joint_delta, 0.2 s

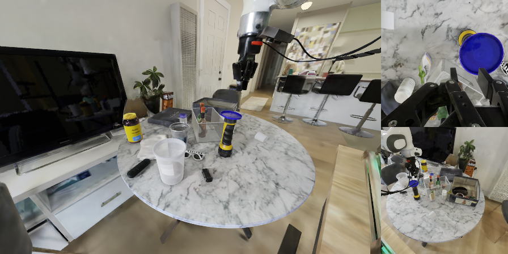R joints -12 -9 20 -136 3 130 6, 483 67 312, 1 -2 -100, 2 100 -2, 32. Camera 227 547 391, 69 -57 -45, -64 -77 0

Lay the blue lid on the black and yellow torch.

R501509497510508495487499
